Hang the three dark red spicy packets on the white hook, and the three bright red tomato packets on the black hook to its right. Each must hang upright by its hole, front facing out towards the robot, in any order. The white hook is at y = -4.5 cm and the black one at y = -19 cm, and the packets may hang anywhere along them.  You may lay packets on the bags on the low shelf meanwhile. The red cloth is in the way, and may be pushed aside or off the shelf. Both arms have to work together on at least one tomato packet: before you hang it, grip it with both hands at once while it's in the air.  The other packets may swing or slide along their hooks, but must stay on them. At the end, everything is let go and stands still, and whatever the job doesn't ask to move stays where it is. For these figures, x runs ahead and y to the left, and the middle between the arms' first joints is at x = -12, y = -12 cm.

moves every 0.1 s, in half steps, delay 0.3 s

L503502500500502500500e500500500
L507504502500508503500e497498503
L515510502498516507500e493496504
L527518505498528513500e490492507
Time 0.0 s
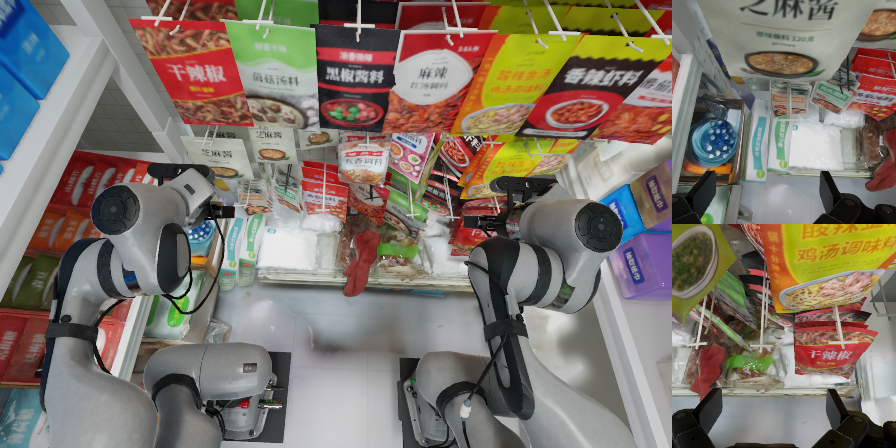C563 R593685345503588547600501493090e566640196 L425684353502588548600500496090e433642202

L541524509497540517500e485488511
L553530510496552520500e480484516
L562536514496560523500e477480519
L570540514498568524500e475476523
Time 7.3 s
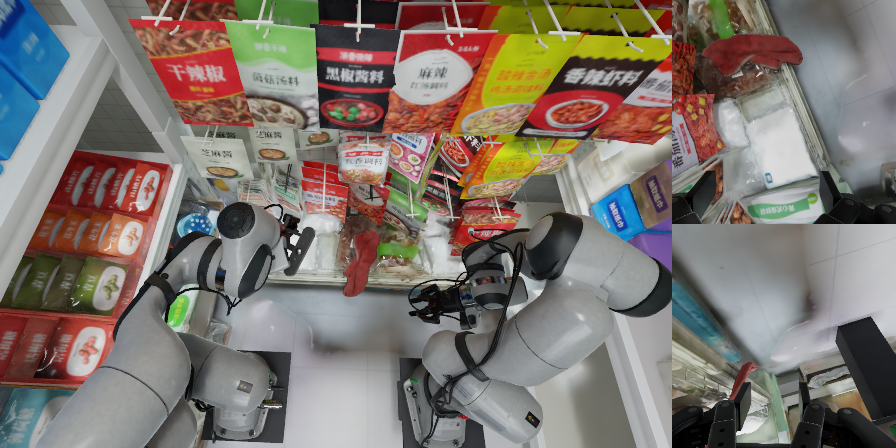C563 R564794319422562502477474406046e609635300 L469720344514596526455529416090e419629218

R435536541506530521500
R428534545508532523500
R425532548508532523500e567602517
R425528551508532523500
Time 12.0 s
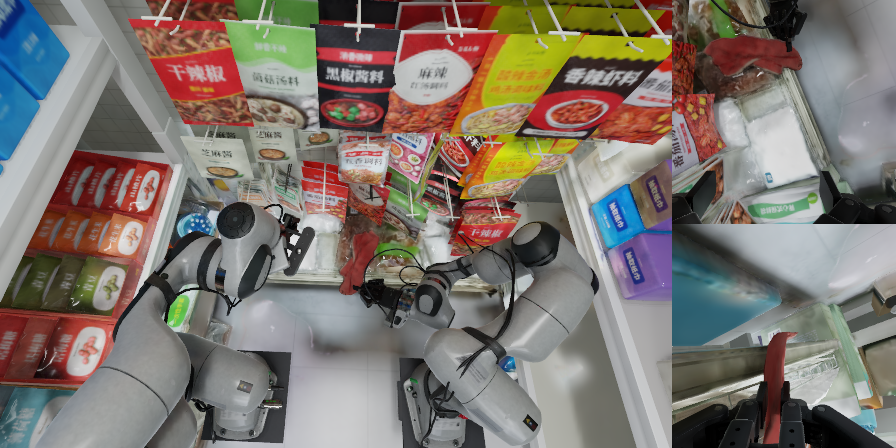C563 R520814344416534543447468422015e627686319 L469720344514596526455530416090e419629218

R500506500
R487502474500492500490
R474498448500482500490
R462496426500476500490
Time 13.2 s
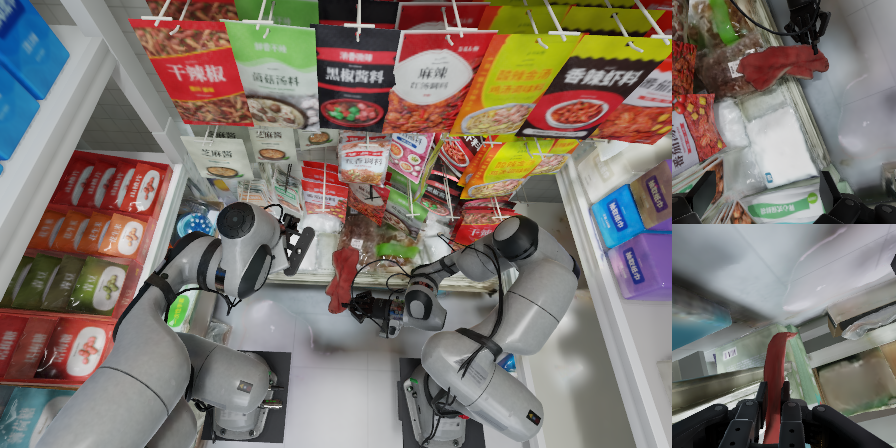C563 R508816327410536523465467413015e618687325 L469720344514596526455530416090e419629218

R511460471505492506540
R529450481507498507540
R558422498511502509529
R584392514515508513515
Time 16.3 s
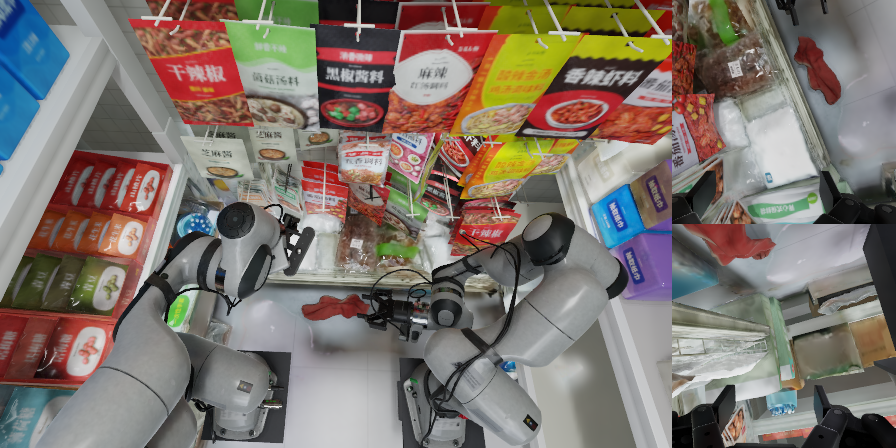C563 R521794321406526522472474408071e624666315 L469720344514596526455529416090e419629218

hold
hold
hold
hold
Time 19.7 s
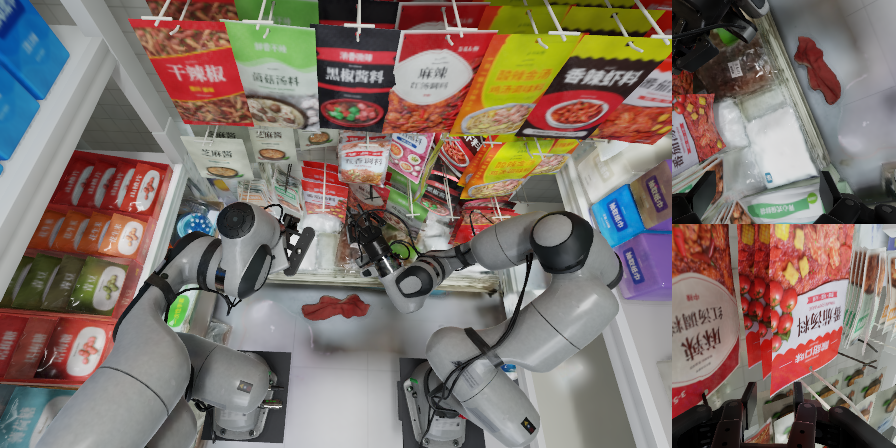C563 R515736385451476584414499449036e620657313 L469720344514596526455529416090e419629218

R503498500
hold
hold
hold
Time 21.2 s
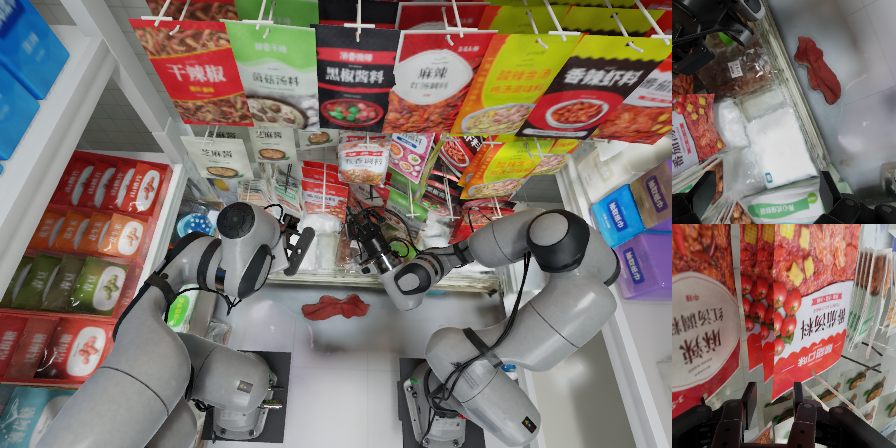C563 R515736388451476584414500449036e618656314 L469720344514596526455529416090e419629218

R444506525
R434506517
R429508509
R433512502
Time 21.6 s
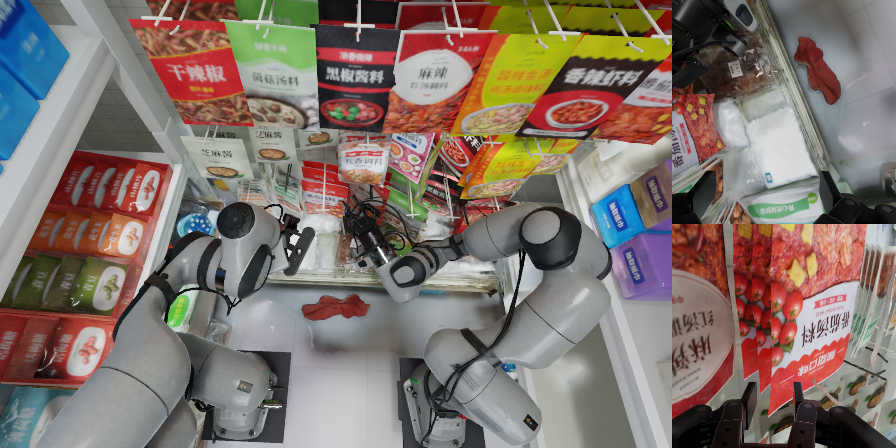C563 R511736393450476583414501448036e614656317 L469720344514596526455529416090e419629218

R442514499
R465512503
R483510508501506501500
R497508514501508501500
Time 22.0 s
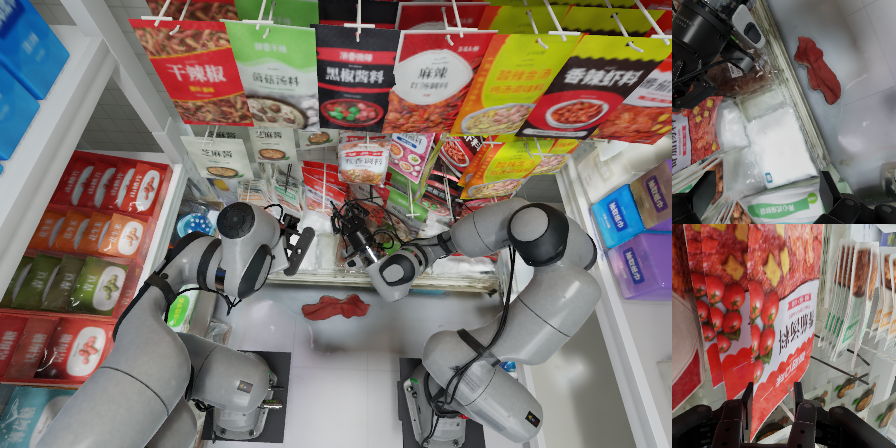C563 R501735392448476582416500446036e610657320 L469720344514596526455529416090e419629218

R504506516501508501500
R502504514501508501465
R502502514501508501465
R502502511500506503468e511524506
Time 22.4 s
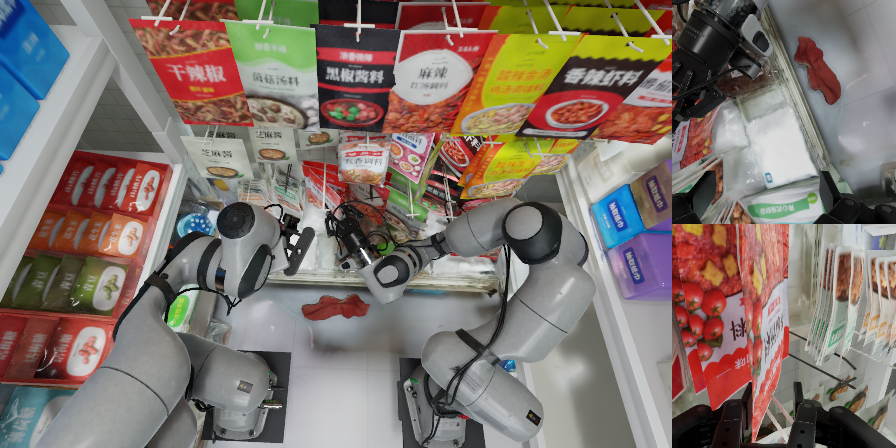C563 R497736391447477582416500446036e608659322 L469720344514596526455529416090e419629218

R501502507500504503485e510520505
R497502500499502501494
R496500498499502501495
R496498490499502501495
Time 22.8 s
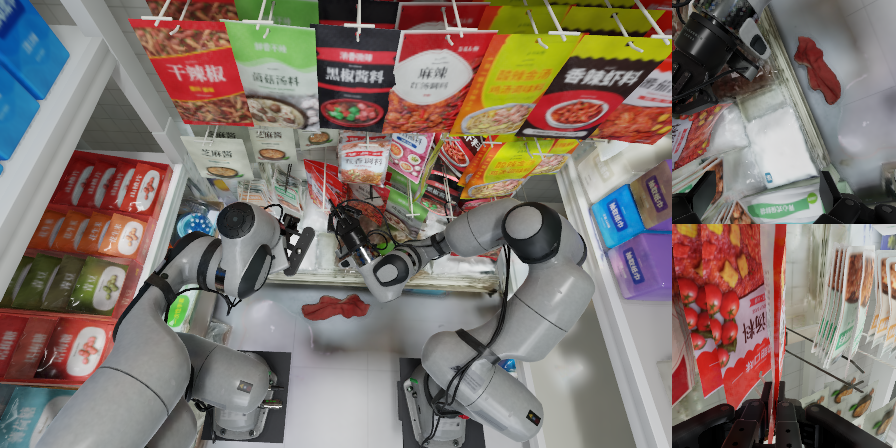C563 R498736393449476583415501448007e609661322 L469720344514596526455529416090e419629218

R495496483
R497494462500492500496
R499492443500482500496
R502492419500468500496
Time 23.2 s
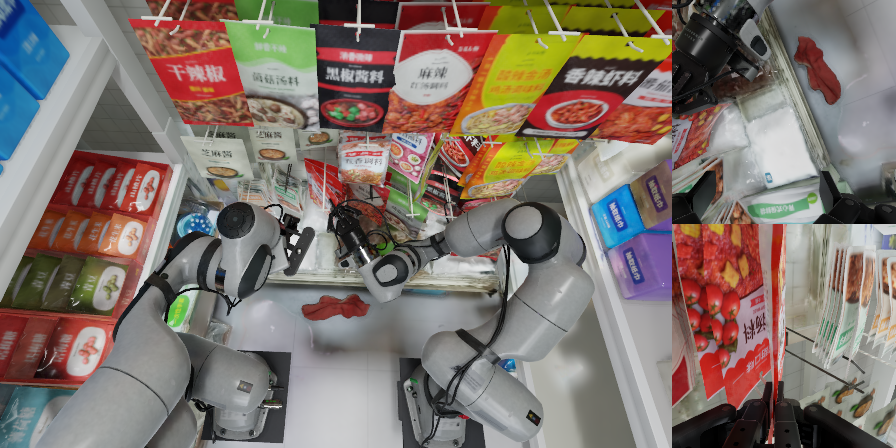C563 R498736393450476583414500448005e609661322 L469720344514596526455529416090e419629218

R502490402500456500496
R504490395500450500496
R505490394500446497495
R503490418499458496495
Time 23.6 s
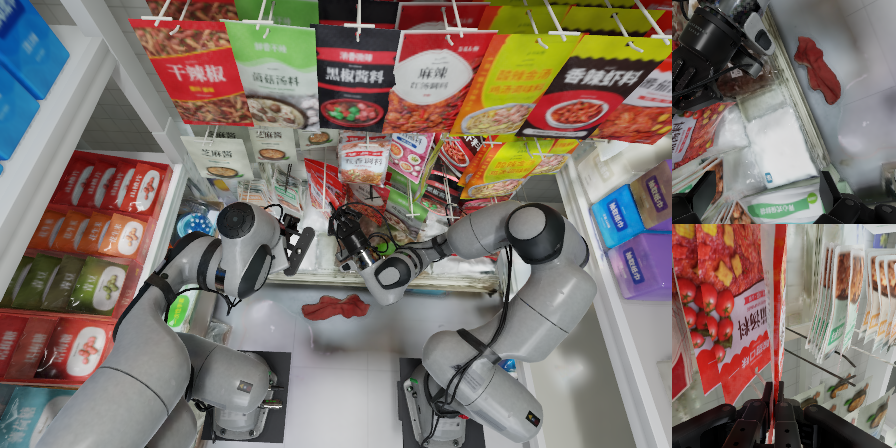C563 R498736388446475581417499445006e611661321 L469720344514596526455529416090e419629218

R501490442499470496495
R499486449499480496495
R498482448500484497495
R497478440500486497496
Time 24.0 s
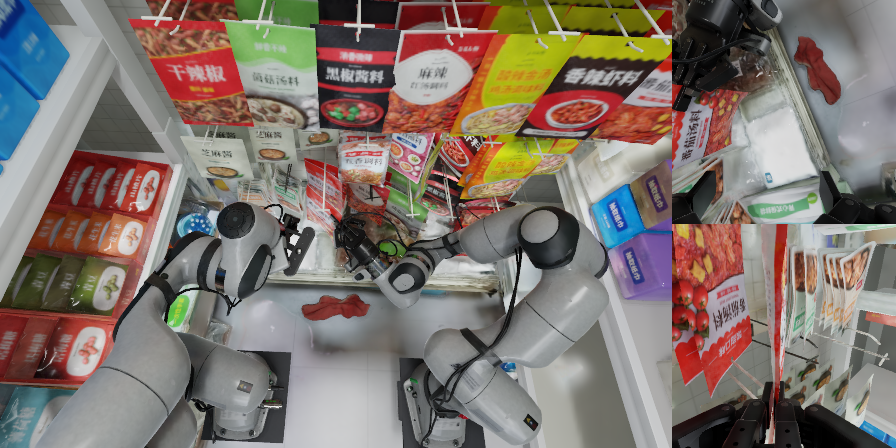C563 R499736378433475570428499431006e615657317 L469720344514596526455529416090e419629218

R498474436500486500496
R497470432500486500496
R497468432500486500496
R497470426501488499496
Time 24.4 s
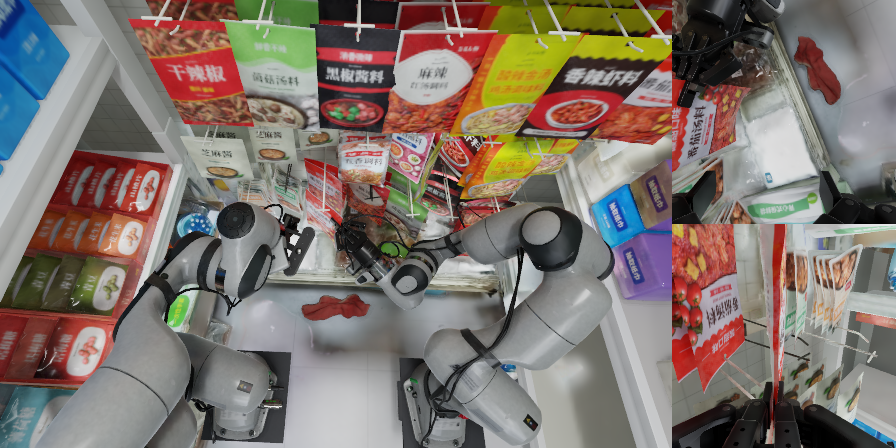C563 R499735375431476568430500429005e614654315 L469720344514596526455529416090e419629218

R497474426501488499495
R497478435501488499495
R503482445504492499495
R512482457506494500496
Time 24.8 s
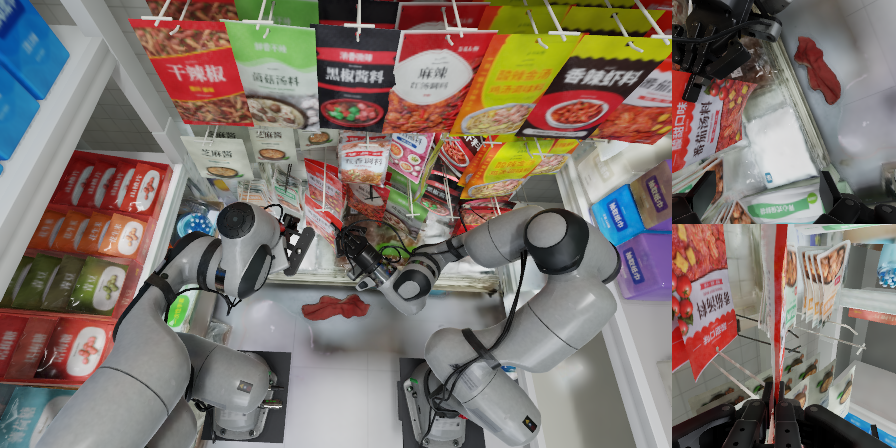C563 R499733369430476567431498427006e614651313 L469720344514596526455529416090e419629218

R516484461506496500496
R517488462506496500496
R520490463506496500495
R521490464506496500495
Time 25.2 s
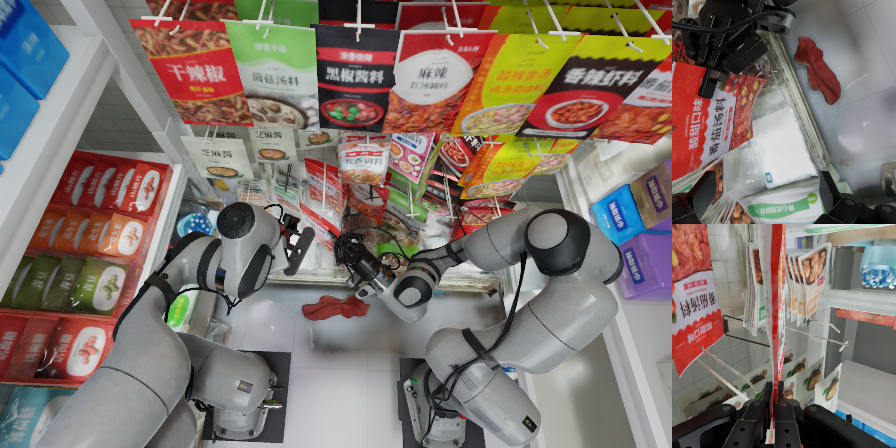C563 R497733363428477566433498426006e614650312 L469720344514596526455529416090e419629218

R520490465
R518488472
R516488477
R515486481
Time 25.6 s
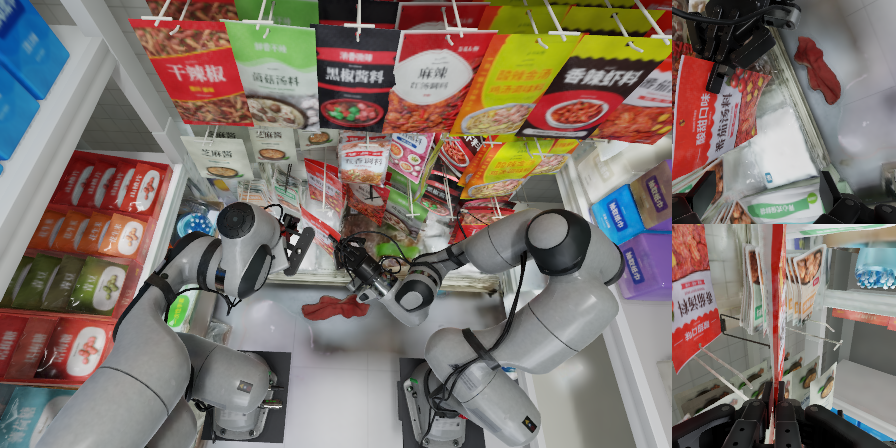C563 R497734360428477565433499426007e614650312 L469720344514596526455529416090e419629218

R516486482
R515486484
R515486484
R513488485
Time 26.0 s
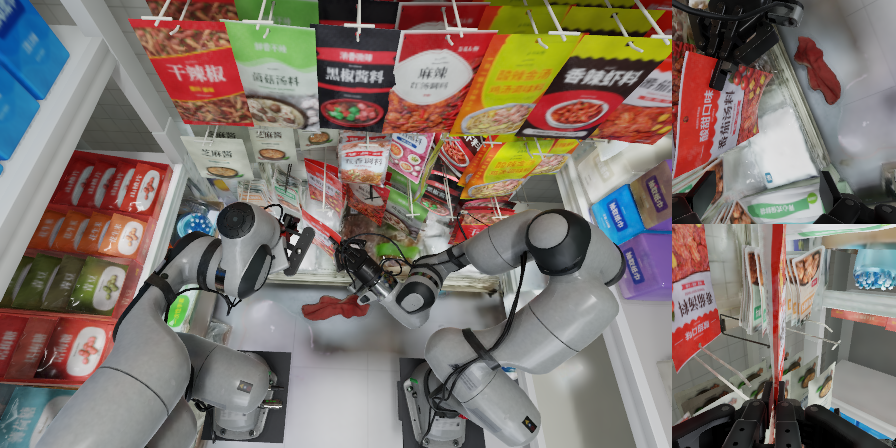C563 R498734359428478565433499426007e615650312 L469720344514596526455529416090e419629218

R512492489
R505494493
R500498497
hold
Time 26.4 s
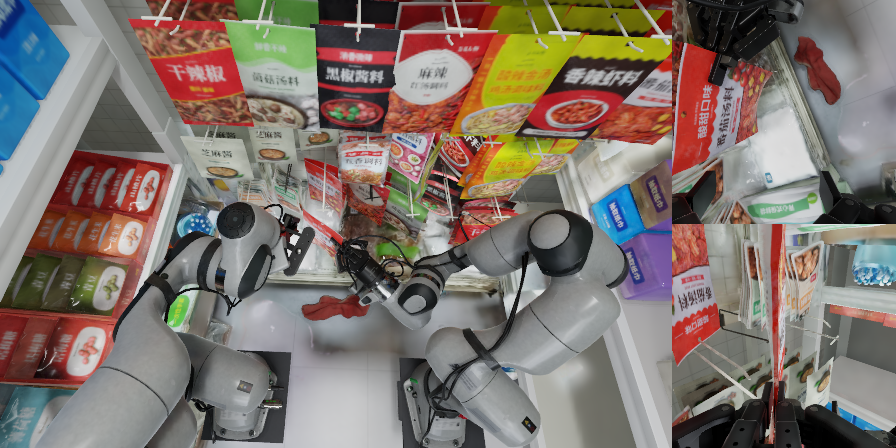C563 R499733357427476564434500425007e615649311 L469720344514596526455529416090e419629218

R496500501
R496500501
R496500501
R496500501
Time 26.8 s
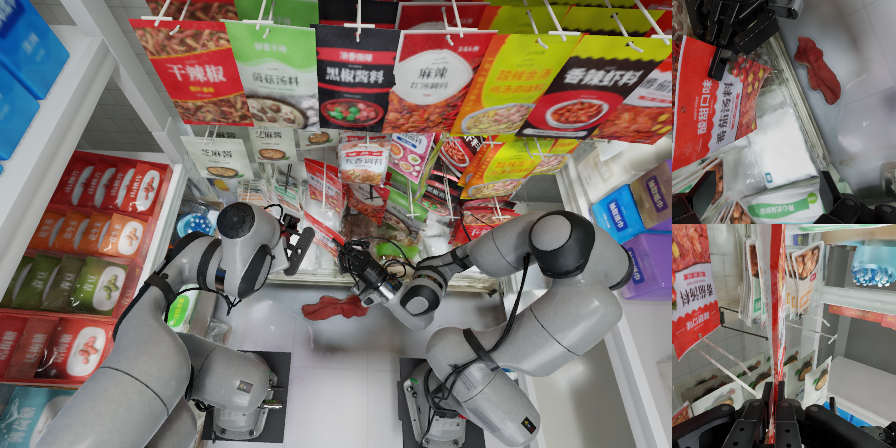C563 R500732356427476564434501425007e615648310 L469720344514596526455529416090e419629218

R496500501
R496500501
R496500501
R496500501
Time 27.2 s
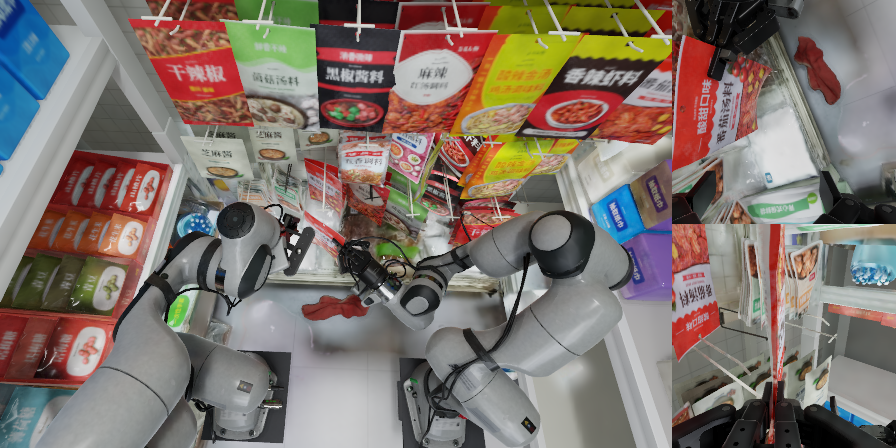C563 R500732356427476564434500425006e614647310 L469720344514596526455529416090e419629218

R485518498512502489495
R475536493522504480495
R466552493532506467495
R462564492537508463496
R459568491540510463496
R461572493540512463496
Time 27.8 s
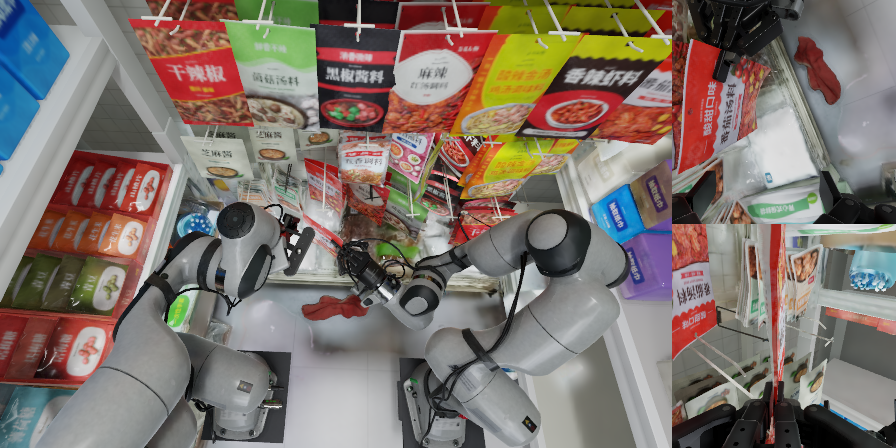C563 R499734355426477563434508425006e613648312 L469720344514596526455529416090e419629218

R461574493539514466496
R463578493538514465496
R463578493540514463496
R463580493538514462496
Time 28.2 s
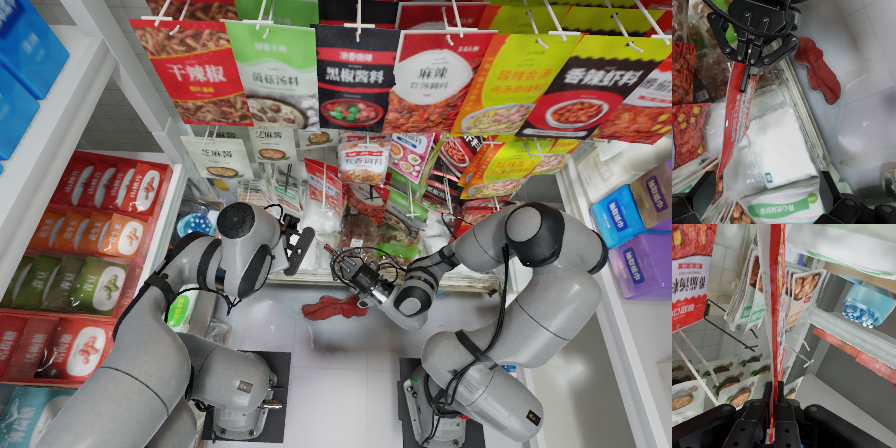C563 R493741353423479560437535431005e607652318 L469720344514596526455529416090e419629218

R465578497537514460496
R465580497534514457496
R466580502533516456496
R467580503532516452496
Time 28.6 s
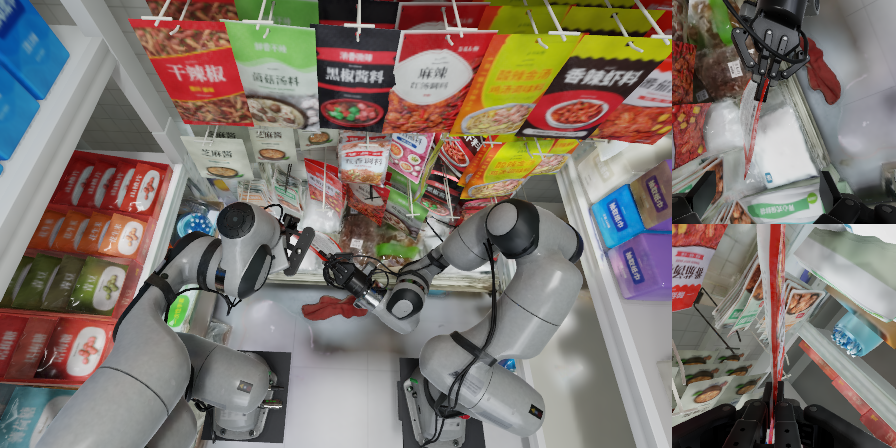C563 R488749351422480559442558443005e602660325 L469720344514596526455529416090e419629218

R467582506530516450496
R469582504529516449496
R469584504527516447496
R469586504526514446495
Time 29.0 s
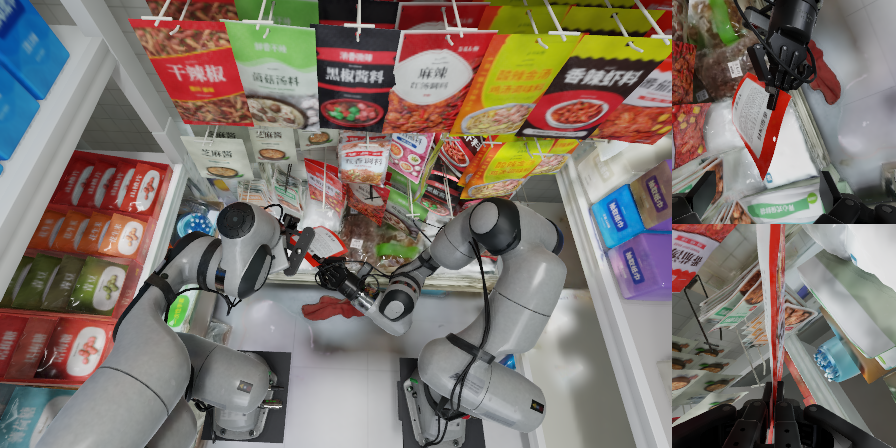C563 R483757351421485560452577457005e596665329 L469720344514596526455529416090e419629218

R465594500526514446495
R460600499526512446495
R454610491526508451495
R448618485523504457495
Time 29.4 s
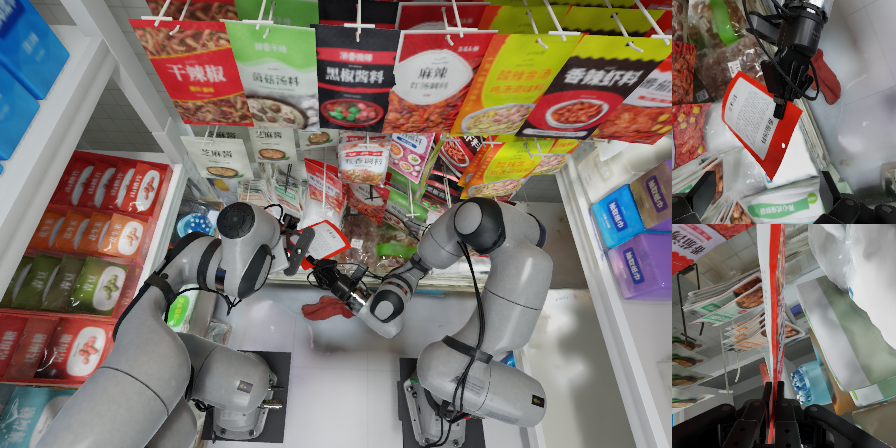C563 R478764353423492564469591473006e589667332 L469720344514596526455529416090e419629218

R450620481521502464494
R454618483518500470494
R461610484515500475494e438586519
R469600488514502479494
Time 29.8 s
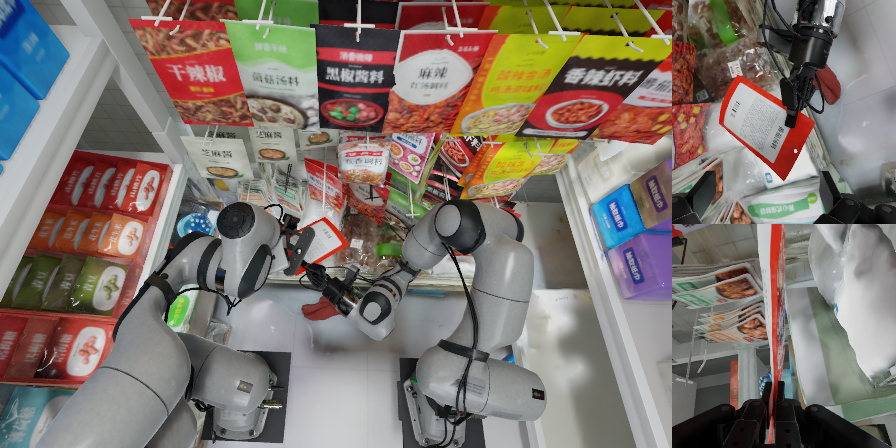C563 R471773352424498564486598487007e580672335 L469720344514596526455529416090e419629218

R475588488512502481494
R481578488509502483494
R490564490506502483494
R497558494503504486494
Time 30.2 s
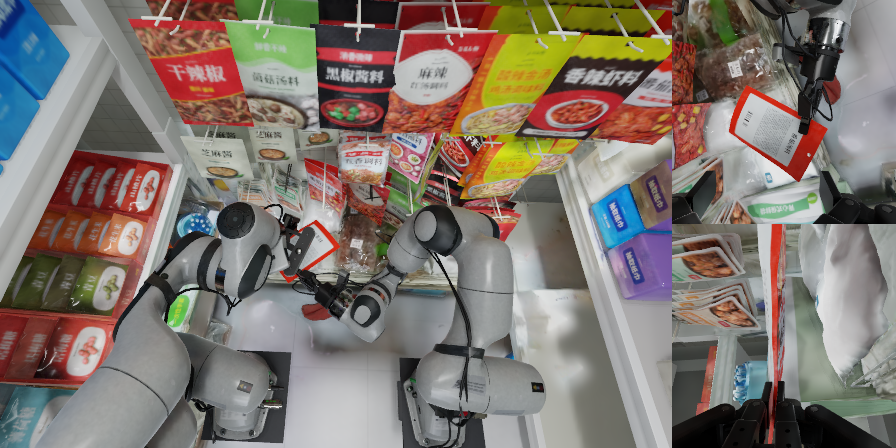C563 R464784351422498562494600495007e571680337 L469720344514596526455529416090e419629218

R504556499503504486494
R506556500502504487494
R506558500502504487494
R503558497500504489494
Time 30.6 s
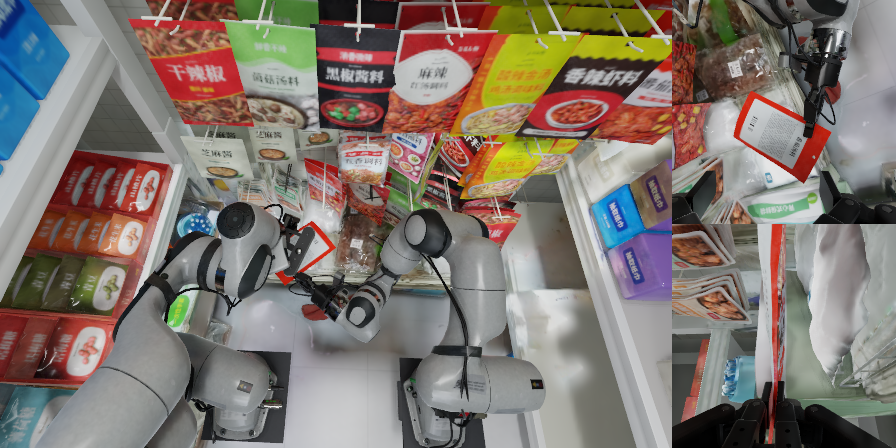C563 R461788351421498562496600498007e568685337 L469720344514596526455529416090e419629218

R502560496499502487495
R503554492499502487496
R505550487499502487496
R506548486499502487496
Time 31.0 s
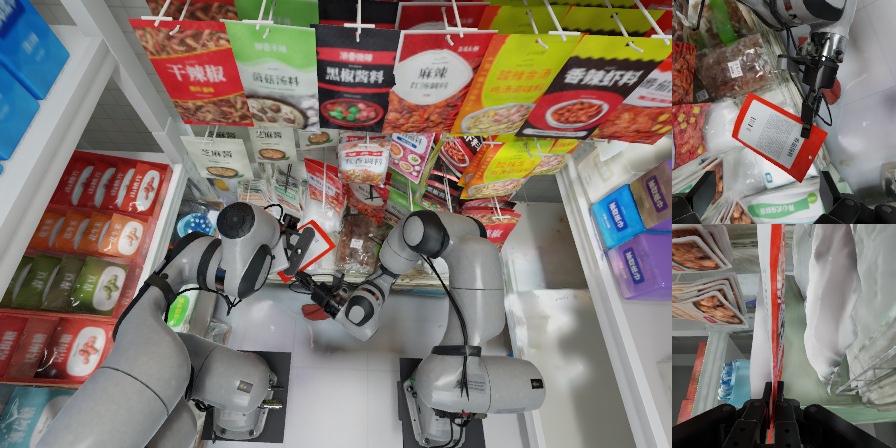C563 R461790353422498562496600499005e567686337 L469720344514596526455529416090e419629218

R506546486498502489496
R508546485499502487496
R508544485499502487496
R506542486498502489496
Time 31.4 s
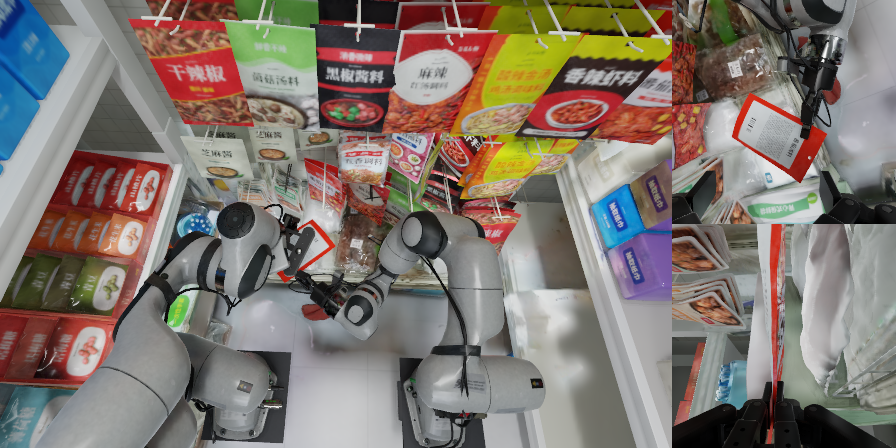C563 R461791354422497562496600499005e566688338 L469720344514596526455529416090e419629218

R505534490496502493495
R504522496496502496495
R503514500
R503506503
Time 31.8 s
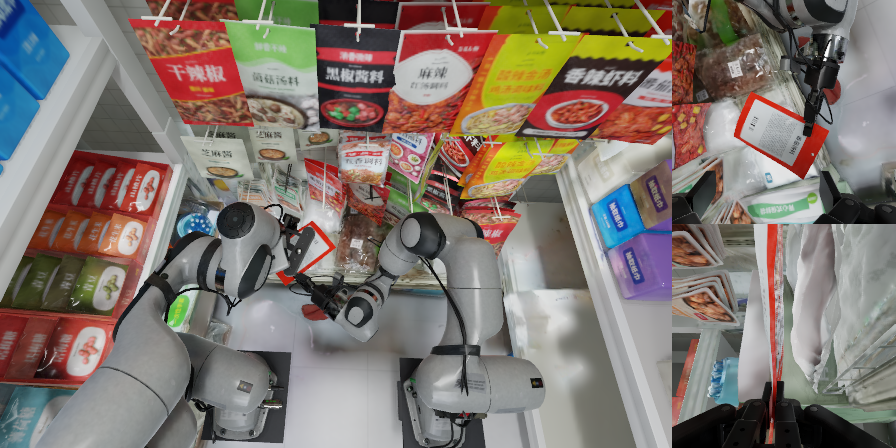C563 R461794352422500562500600500006e566689338 L469720344514596526455529416090e419629218

R503502503
R503502503
R503502503
hold
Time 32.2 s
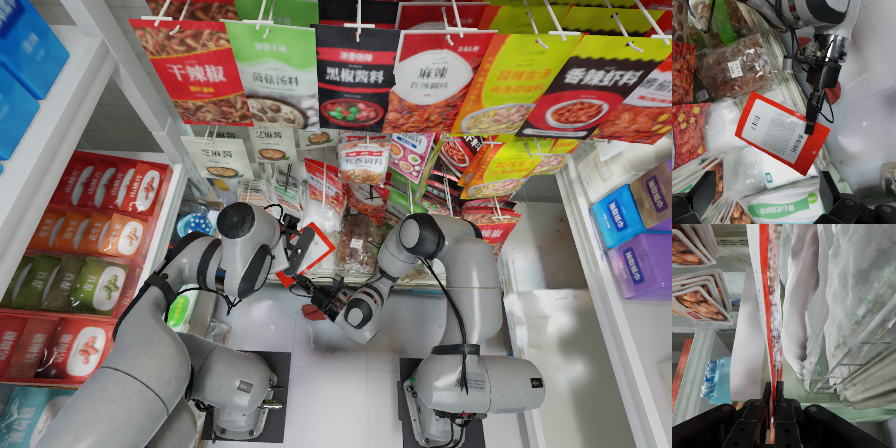C563 R461796352422501563502600500006e566691338 L469720344514596526455529416090e419629218

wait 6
R503500503500500500536
R503502503500500500535
R503502503500500500534
R497492497504498502520
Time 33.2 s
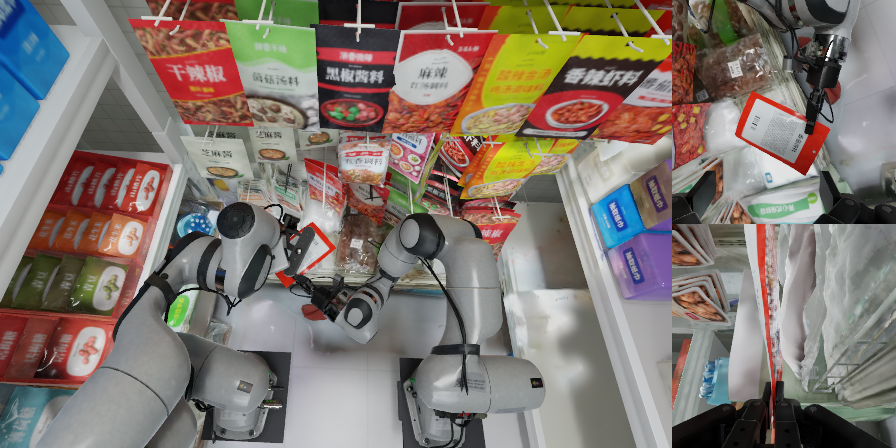C563 R461797352422502563502600499006e566691338 L469720344514596526455529416090e419629218

R493488493506498500506
R492486491507496502500
R515486472507496502500
R539486453507496502500
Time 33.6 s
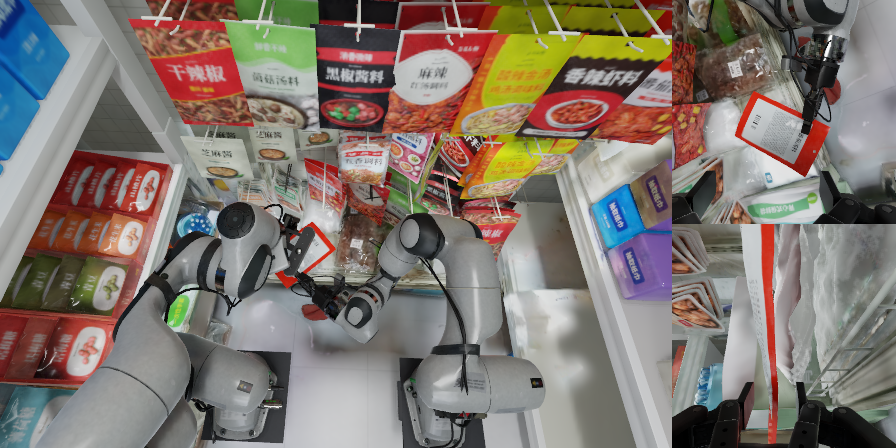C563 R462799353423504564502600496040e566691338 L469720344514596526455529416090e419629218

R538486456507496502500
R556484445506498500500
R565478440507500502500
R554474452507500502500
R539474466507500502500
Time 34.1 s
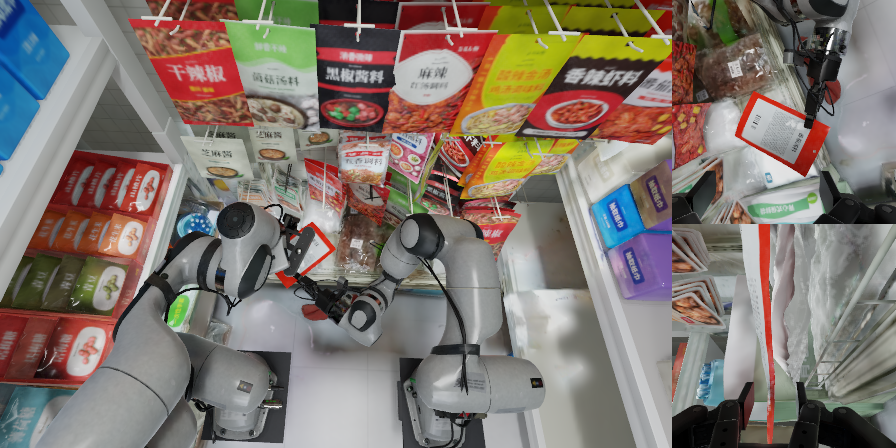C563 R466799349423504563502600496040e567691338 L469720344514596526455529416090e419629218

R536458483504510513500
R537440490502518526500
R543426496496526537500
R548422499490528542500
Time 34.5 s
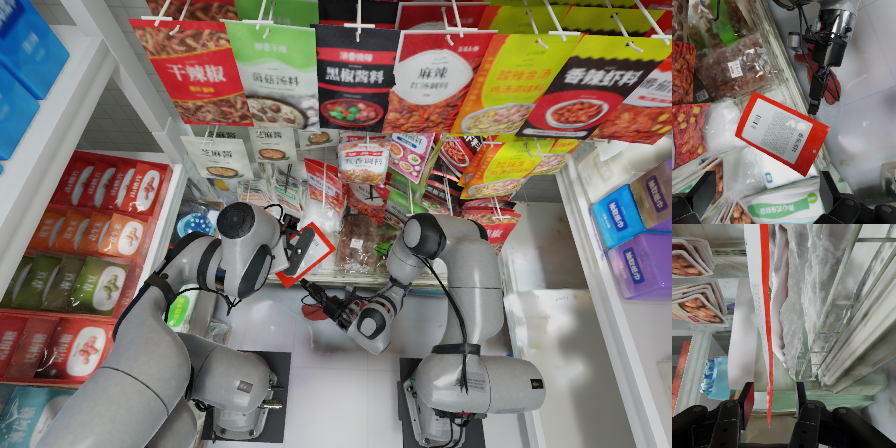C563 R472799344423504564502600496040e569691338 L469720344514596526455529416090e419629218

R544412521481526545500
R537398542477522549500
R529382563474516549500
R527372573474512549500
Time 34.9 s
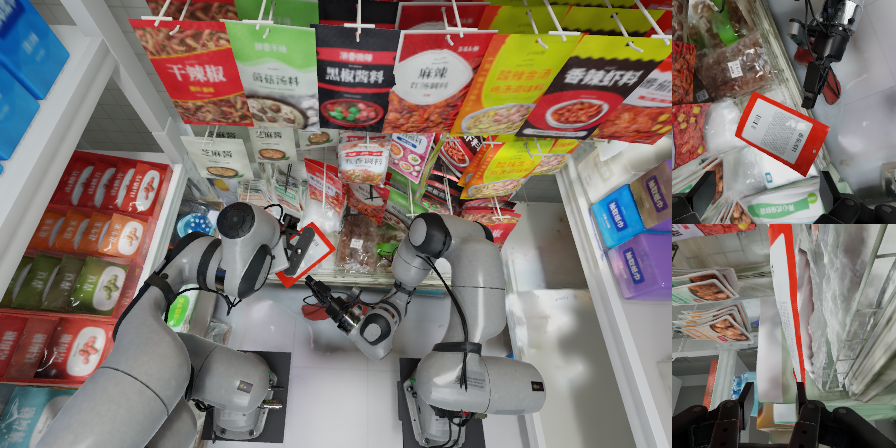C563 R477791345430496571487599494040e574692338 L469720344514596526455529416090e419629218

R528372575476506547500
R530378570474502546500
R536390565473500544495
R542402560473500544495
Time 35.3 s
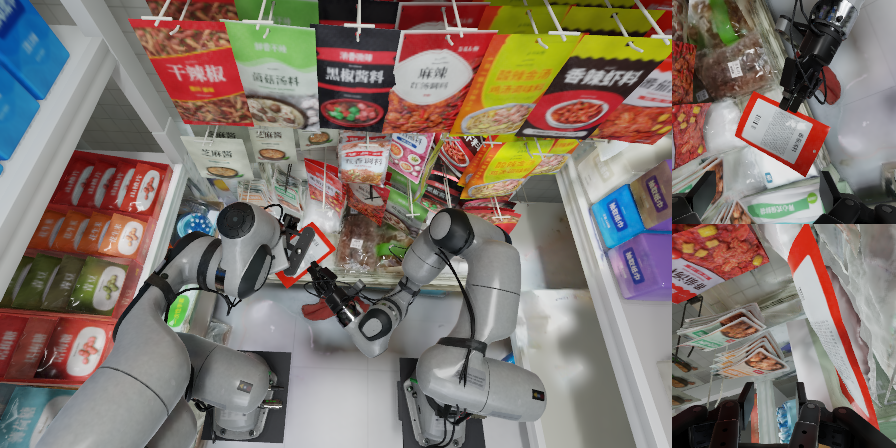C563 R481778354439489579462591483040e586690337 L469720344514596526455529416090e419629218

R548412554476502544500
R552420550477502546500
R555430547477502546500
R555434545478500547500e559462467
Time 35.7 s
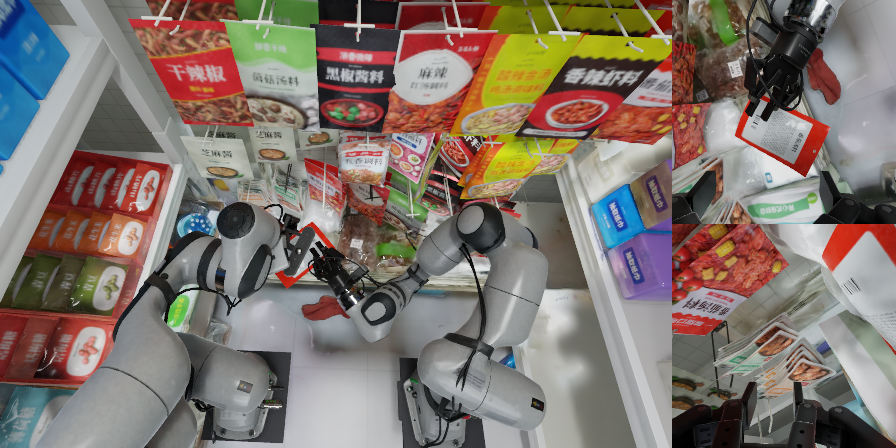C563 R485763366443486581442577473036e597681334 L469720344514596526455529416090e419629218

R558436545480500549500e558466465
R556434543481500550500
R556432543483498549500
R556430543483498549500
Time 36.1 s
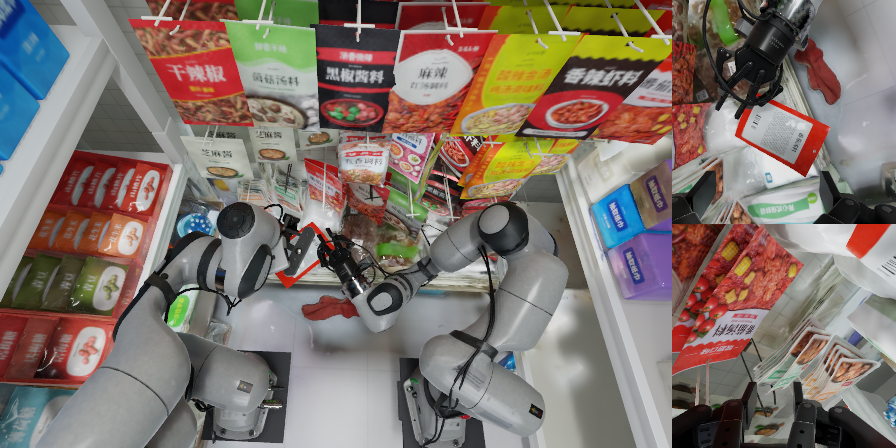C563 R493755374448483584425557466036e606676330 L469720344514596526455529416090e419629218

R556430543483498549500
R558428542483498549500
R558430542484498550500
R559430543484500550500
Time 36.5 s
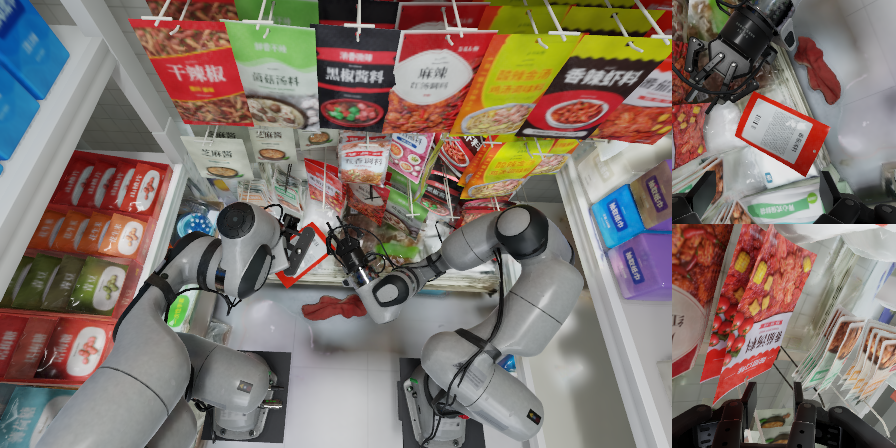C563 R500748382454480586414532461036e613674325 L469720344514596526455529416090e419629218

R543446528490500534500
R526460514495500518500
R513474502498500510500
R504480496
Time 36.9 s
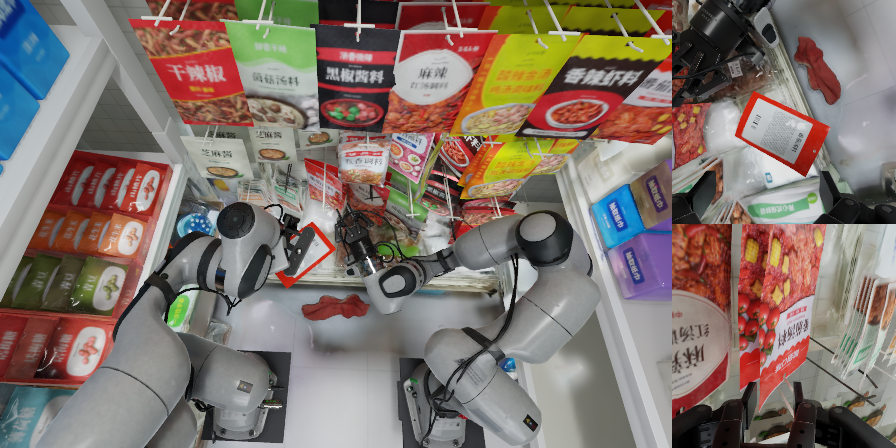C563 R508741389459477588409506459036e620672320 L469720344514596526455529416090e419629218

R503480497
R504480499
R506482500
R508486500
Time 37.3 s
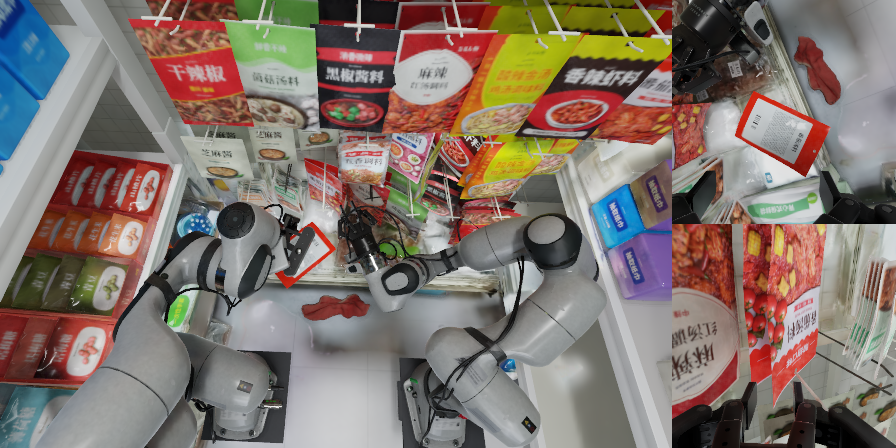C563 R510739390460477589409500459036e623672318 L469720344514596526455529416090e419629218

R510492502
R507496502
R503498500
hold
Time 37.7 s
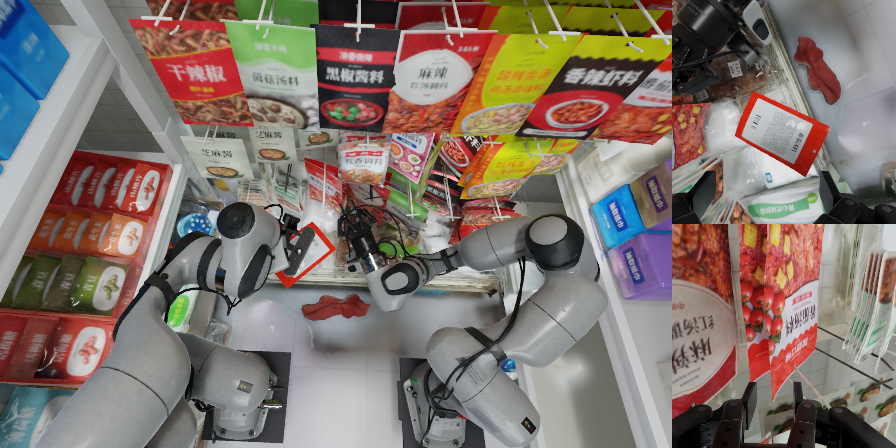C563 R510737390460476589409499459036e623671318 L469720344514596526455529416090e419629218

hold
hold
hold
hold
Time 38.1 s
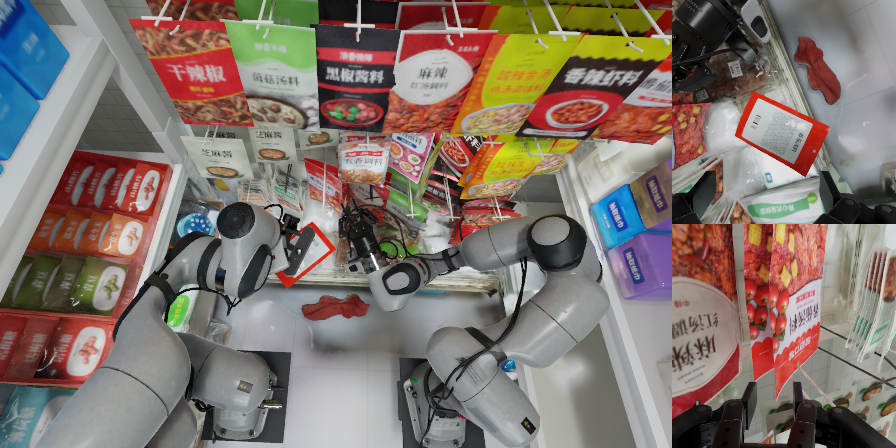C563 R511737390461476589409499459036e624670317 L469720344514596526455529416090e419629218

R494500517
R488498531
R483498546
R475500556
R474506546
R476510533
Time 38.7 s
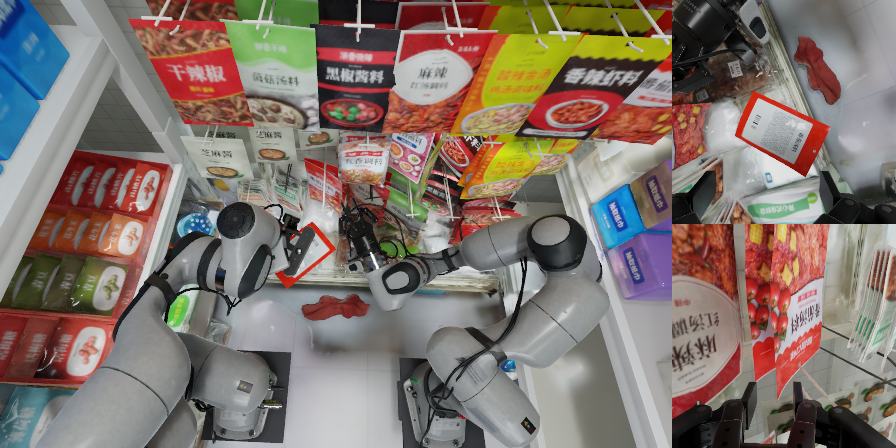C563 R511736392462476589408499460036e623670317 L469720344514596526455529416090e419629218

R461512534
R445514543
R437514544
R433516543
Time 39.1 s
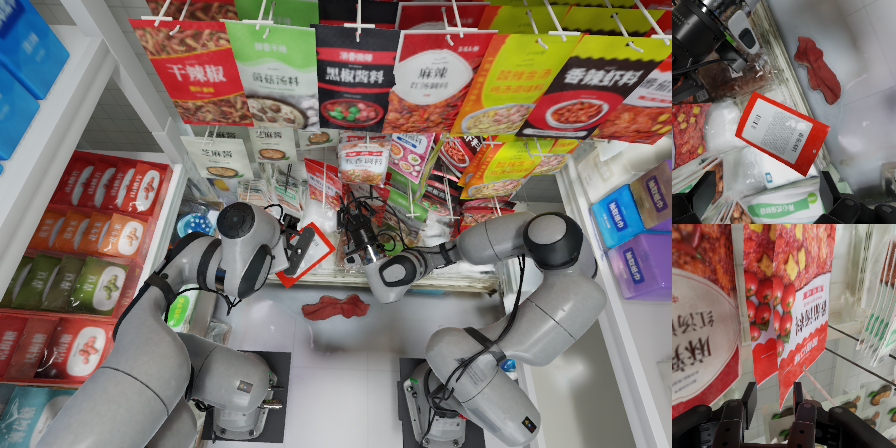C563 R510735397462475589408499461036e621670319 L469720344514596526455529416090e419629218

R439520537
R446526533
R462528527
R477528522
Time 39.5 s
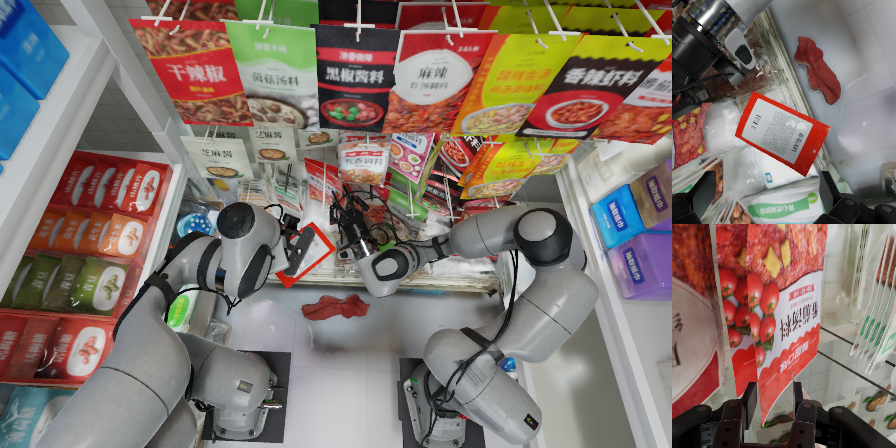C563 R503734401461475588409500459036e616670322 L469720344514596526455529416090e419629218

R485528516
R491528514
R491526514497502497465
R491524514497502497465
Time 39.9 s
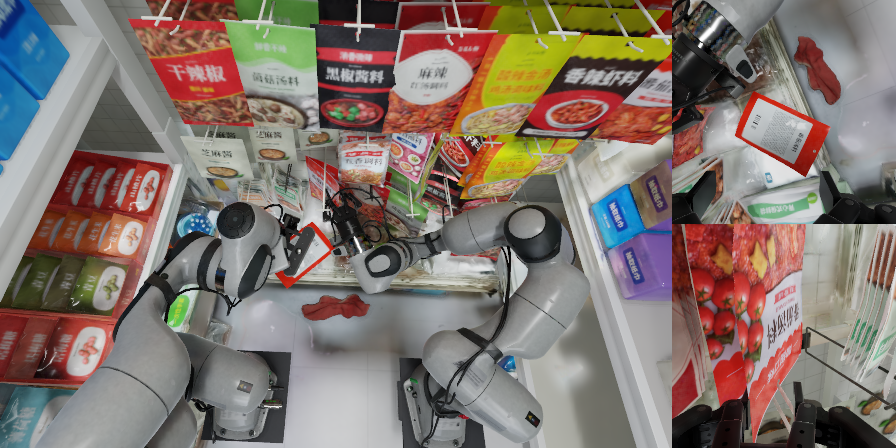C563 R498734403460474588409500459036e613671325 L469720344514596526455529416090e419629218

R491520511497502497468
R493516507499502499485
R497512503499502499494
R500510503499502499495
